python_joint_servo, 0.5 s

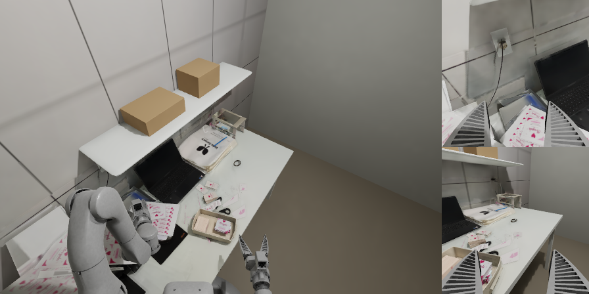R joints -127 6 8 -163 4 -16 8, 347 -258 236, 94 1 -33, 0 -100 -1, 118. L joints -96 10 170 -163 -165 -74 57, 468 354 328, 69 53 -49, 50 -84 -20, 99. Camera -63 -61 1311, 70 -3 -72, -1 -100 3
right.servo_j([-2.209, 0.098, 0.141, -2.852, 0.073, -0.276, 0.145])
right.gripper.move(0.118)
left.servo_j([-1.676, 0.167, 2.963, -2.849, -2.876, -1.298, 0.986])
left.gripper.move(0.099)

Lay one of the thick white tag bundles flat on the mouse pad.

right.servo_j([-2.160, 0.082, 0.130, -2.862, 0.060, -0.354, 0.136])
right.gripper.move(0.119)
left.servo_j([-1.676, 0.167, 2.965, -2.849, -2.868, -1.299, 0.988])
